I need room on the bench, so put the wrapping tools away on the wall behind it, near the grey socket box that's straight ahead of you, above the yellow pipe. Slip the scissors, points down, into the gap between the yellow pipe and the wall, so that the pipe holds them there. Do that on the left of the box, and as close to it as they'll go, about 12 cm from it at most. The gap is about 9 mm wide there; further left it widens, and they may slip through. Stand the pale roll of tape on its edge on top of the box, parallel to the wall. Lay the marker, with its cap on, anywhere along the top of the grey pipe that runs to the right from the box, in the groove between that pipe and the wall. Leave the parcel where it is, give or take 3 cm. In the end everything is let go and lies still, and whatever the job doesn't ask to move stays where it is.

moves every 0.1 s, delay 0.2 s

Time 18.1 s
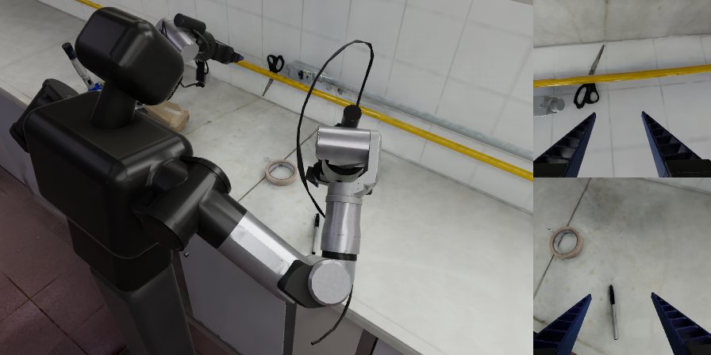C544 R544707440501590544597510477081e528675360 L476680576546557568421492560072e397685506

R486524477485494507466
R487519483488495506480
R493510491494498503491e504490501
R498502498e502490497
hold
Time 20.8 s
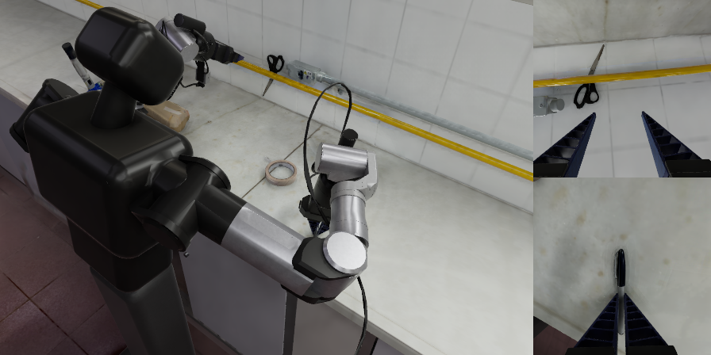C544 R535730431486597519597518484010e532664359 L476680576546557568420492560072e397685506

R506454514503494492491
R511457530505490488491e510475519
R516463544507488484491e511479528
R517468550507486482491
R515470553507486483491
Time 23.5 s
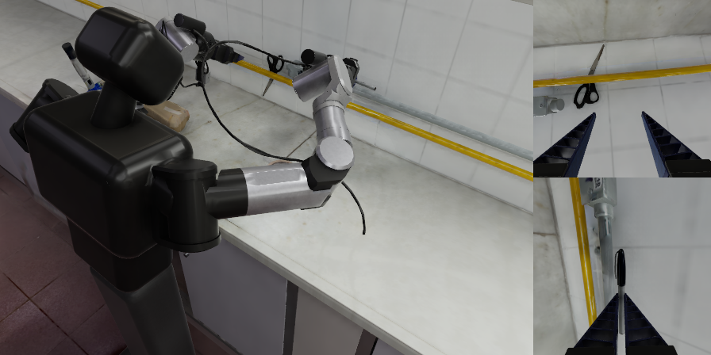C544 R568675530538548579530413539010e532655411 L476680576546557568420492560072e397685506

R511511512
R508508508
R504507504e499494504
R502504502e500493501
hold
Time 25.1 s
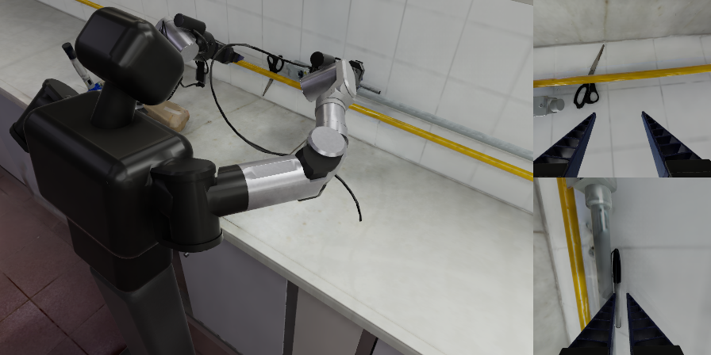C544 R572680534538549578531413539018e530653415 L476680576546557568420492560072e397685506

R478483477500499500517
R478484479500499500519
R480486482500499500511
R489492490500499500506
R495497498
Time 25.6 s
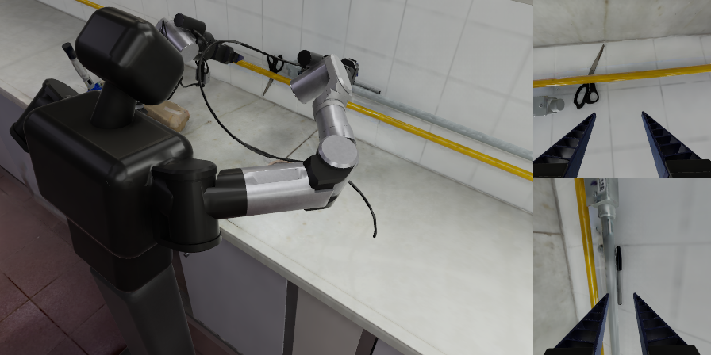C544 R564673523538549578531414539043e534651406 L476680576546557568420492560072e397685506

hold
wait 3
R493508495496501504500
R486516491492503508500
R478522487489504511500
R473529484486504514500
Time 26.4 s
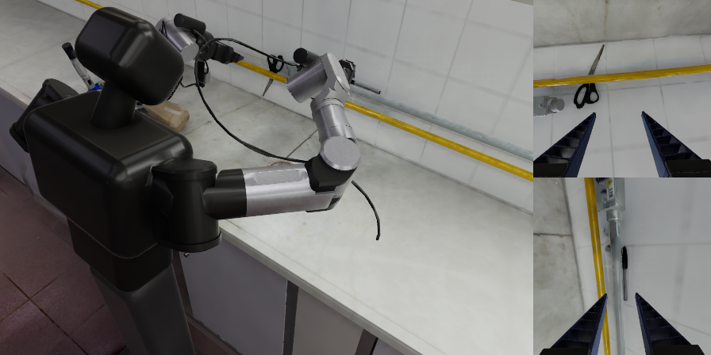C544 R561675520536556574537418544045e535650406 L476680576546557568420492560072e397685506

R469534480483505517500
R467537478481506519500
R467538478481506518500
R468538477482506517500
R467538476483505517500
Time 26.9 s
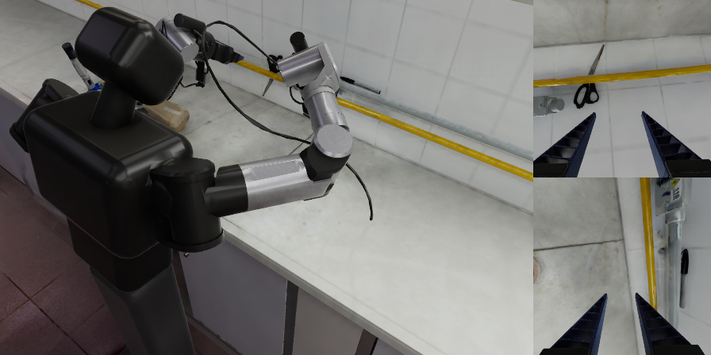C544 R544694509519585548563452560045e531649413 L476680576546557568420492560072e397685506

R467538477483506517500
R470535479485505515496
R474532481487504513500
R481525484489504510500
R484519488492503507500
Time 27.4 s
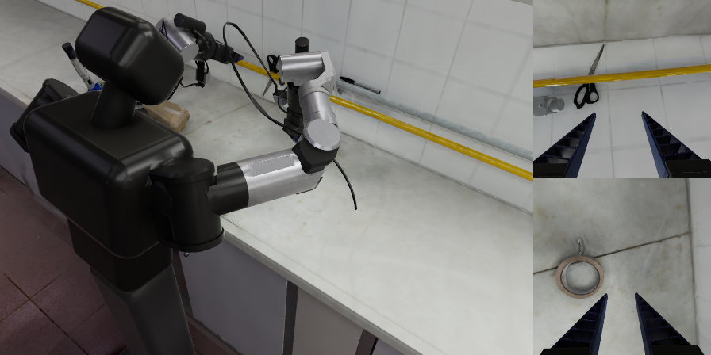C544 R527713497495598521577490563042e527653421 L476680576546557568420492560072e397685506

R492510494496502503500
R498504498
hold
hold
hold
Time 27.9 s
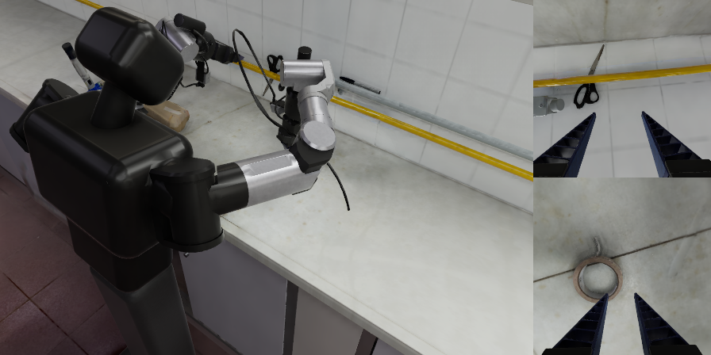C544 R523718494490598514579500561041e525656423 L476680576546557568420492560072e397685506

R498512501
R497522502
R497525500
R498522500
R498518501
R499515501
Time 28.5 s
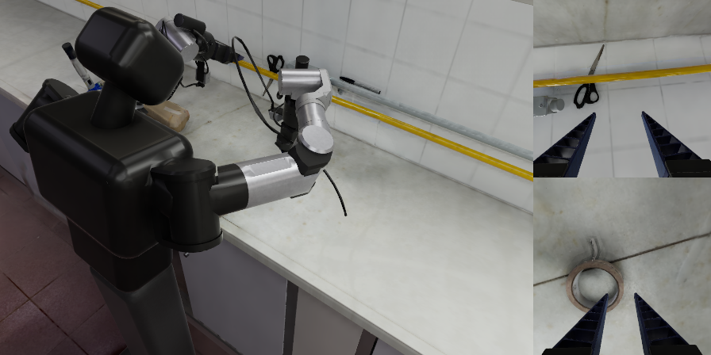C544 R522726495490598514579499561041e524659423 L476680576546557568420492560072e397685506

R500511501
R500509500
R500505500500500500460
R500502500500500500460e501496500
R500500500500500500474e501495500
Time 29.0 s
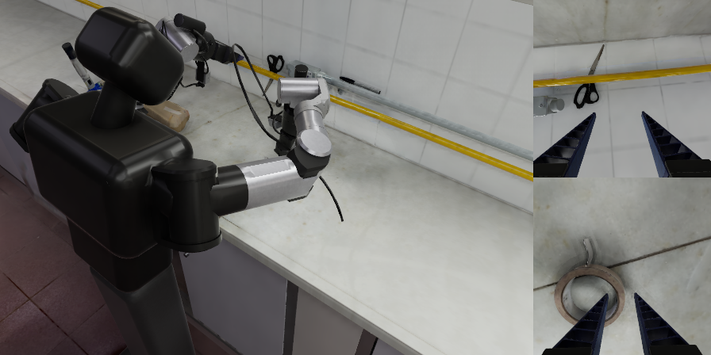C544 R522731495490598514579500561026e523661424 L476680576546557568420492560072e397685506

R502499500500500500490
R501500500500500500490
R501500500500500500490
hold
hold
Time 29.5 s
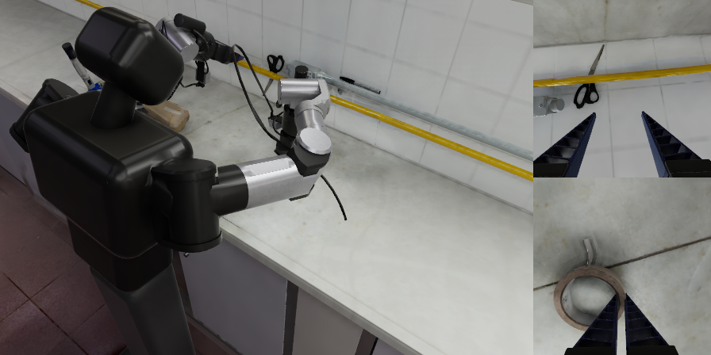C544 R522732495489598514579500561011e524659423 L476680576546557568420492560072e397685506

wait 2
R500486500501500499490
R500472500502500498490
R501460505505499496490
R501455507506498494490
R502451517510497490490
R502450525514497486490
R502451532517496484490
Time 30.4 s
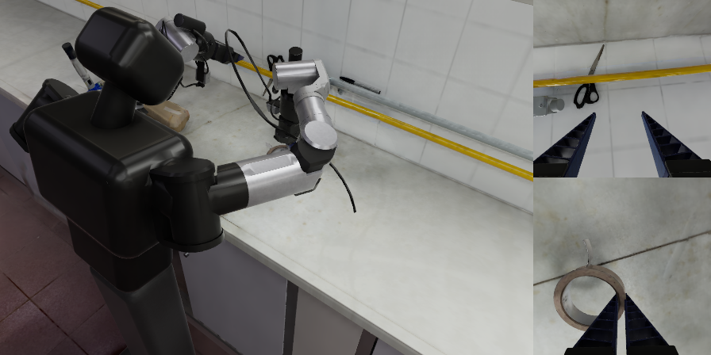C544 R523712498499597523578486561011e526652422 L476680576546557568420492560072e397685506

R502452536518496483490
R502453536517496482490
R501454536517496482490
R501455538519496482490
R501457539519495481490
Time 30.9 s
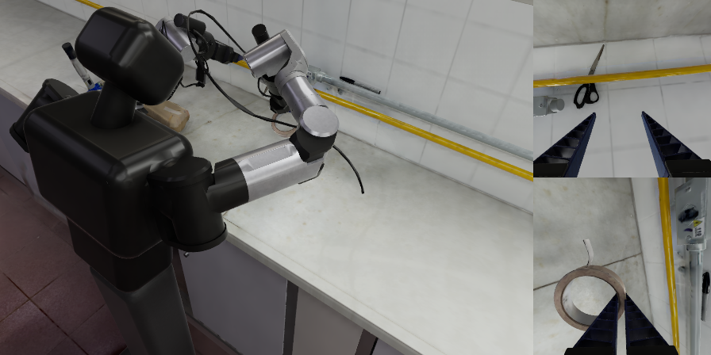C544 R526687517526581553563444554011e526645423 L476680576546557568420492560072e397685506

R501460541520495479490
R501462543521496479490
R500466543521495478490
R501468544521495478490
R502475539518497481490
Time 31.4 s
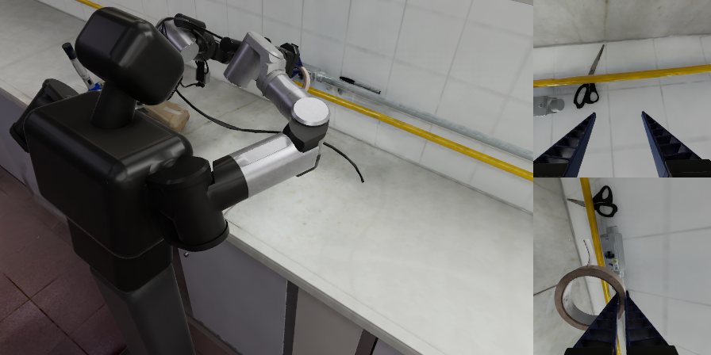C544 R527663540545538581530408527011e522645427 L476680576546557568420492560072e397685506

R504480533516498483490
R504485525512498487490
R504492519508499491490
R502495510505500495490
R501501502
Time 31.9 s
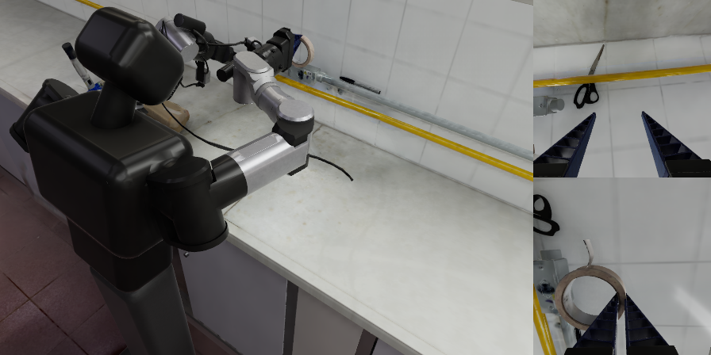C544 R528651556546501589501400500011e516650433 L476680576546557568420492560072e397685506

hold
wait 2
R506506506
R511511513499499501490
R514513515
R514511514
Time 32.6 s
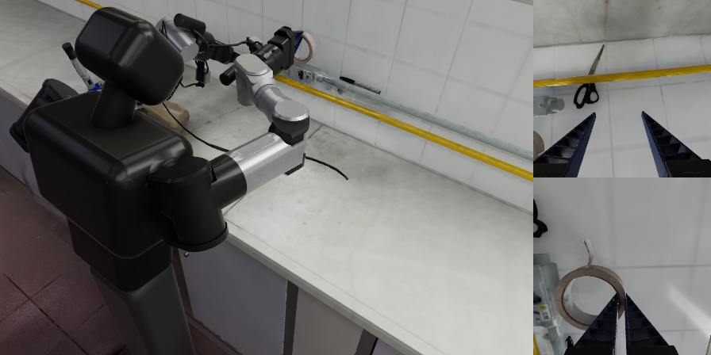C544 R530653559546500589500400500011e514652435 L476680576546557568420492560072e397685506

R508511508
R504510503
R501508501
R500506500
R500504500
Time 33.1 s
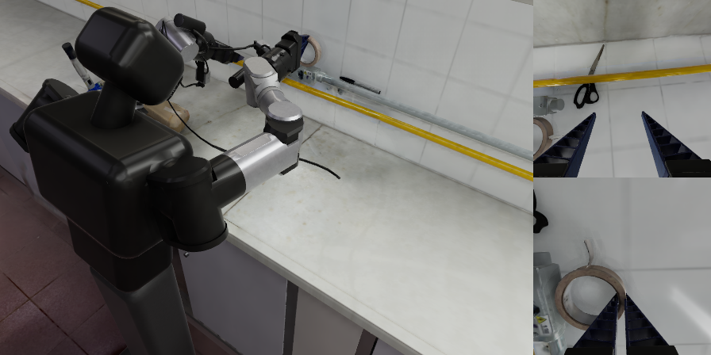C544 R534658563546500589501400500011e511654437 L476680576546557568420492560072e397685506

R499504500
R499504500
R499504500
R499504500
R499504500
R500504500
R500504500
R500503500
R500503500
R500503500
R500503500
R500503500
R500503500
R500503500
R500503500
R500503500500500500517
R500503500500500500517
R500502500500500500511
R500496501
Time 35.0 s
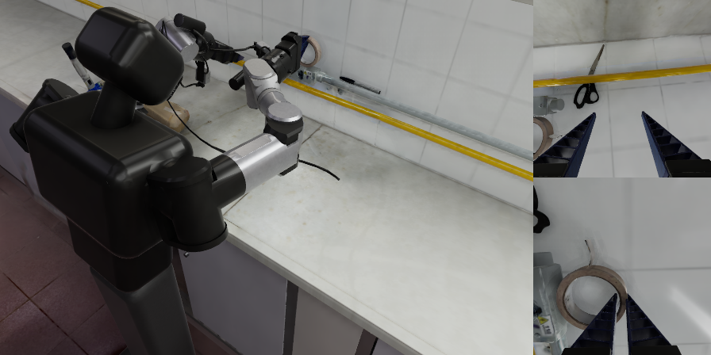C544 R534660563546501589501400500026e511655437 L476680576546557568420492560072e397685506

R500496501
R500497500
R496497492
R492497484
R488499479500500500509
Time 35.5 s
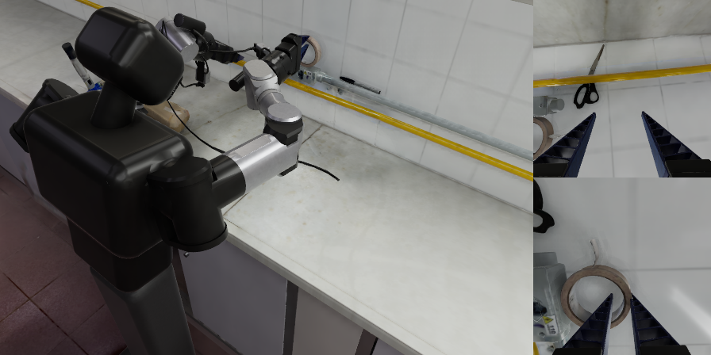C544 R534659562546500589501400500027e512655436 L476680576546557568420492560072e397685506

R485500476500499500509
R485499477500499500514
R487499479500500500510
R492499488500499500505
R497499497
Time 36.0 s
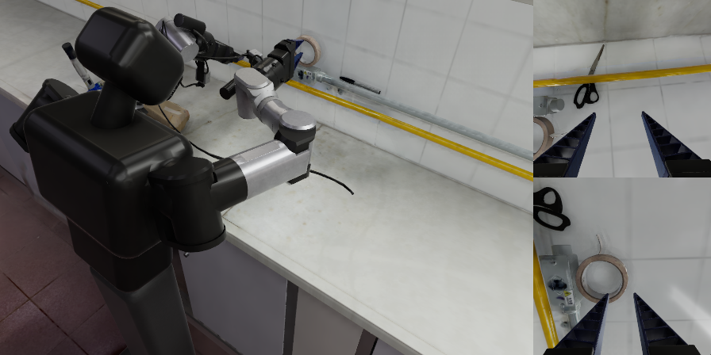C544 R528659550546500589501400500044e518655431 L476680576546557568420492560072e397685506

hold
hold
hold
hold
hold
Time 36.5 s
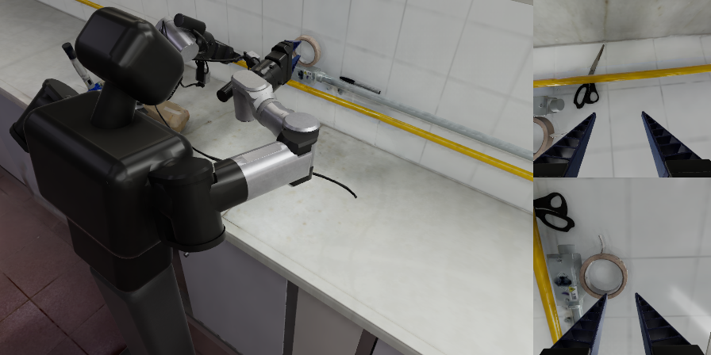C544 R527659549546501589501400500044e520655429 L476680576546557568420492560072e397685506

hold
hold
hold
hold
hold
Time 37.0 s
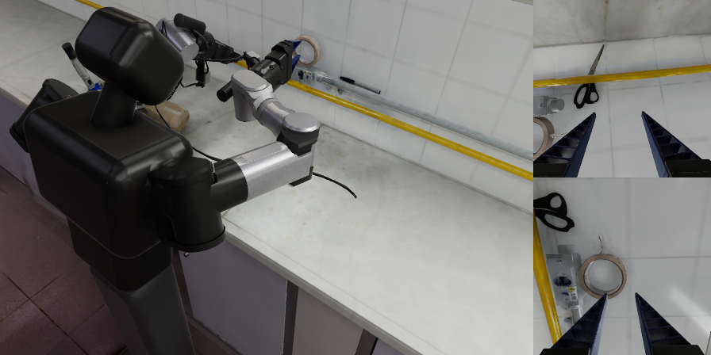C544 R527659549546500589501400500044e520655429 L476680576546557568420492560072e397685506

hold
hold
hold
hold
hold
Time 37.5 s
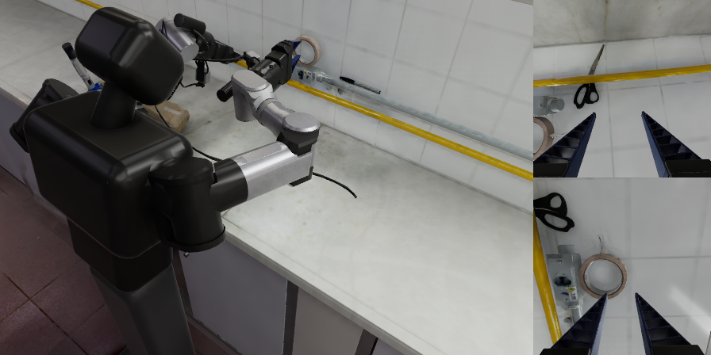C544 R527659549546500589501400500044e520655429 L476680576546557568420492560072e397685506

done
